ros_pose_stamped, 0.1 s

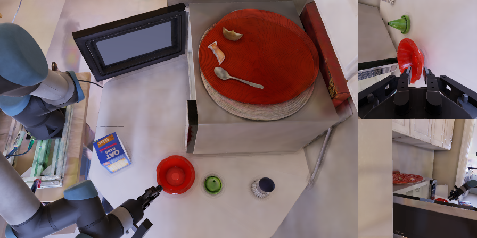R 451 -319 78, 59 52 -62, -46 -41 -79, 26. Camera 515 -454 925, 4 44 -90, 100 -8 1
pose: {position: {x: 0.4506, y: -0.3193, z: 0.0781}, orientation: {x: -0.820, y: 0.368, z: -0.178, w: 0.400}}
gripper: {position: 0.0260}

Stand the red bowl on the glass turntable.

pose: {position: {x: 0.4561, y: -0.3139, z: 0.0674}, orientation: {x: -0.820, y: 0.368, z: -0.178, w: 0.401}}
gripper: {position: 0.0251}
